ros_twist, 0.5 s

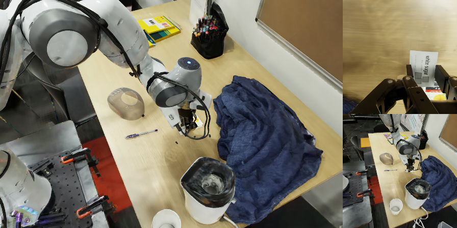R 599 34 59, 1 0 -100, 2 100 0, 37. Camera 261 -475 904, 30 55 -78, 88 -47 0

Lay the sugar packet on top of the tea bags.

twist: {linear: {x: 0.089, y: 0.054, z: -0.005}, angular: {x: 0.01, y: 0.01, z: 0.01}}
gripper: {position: 0.027}
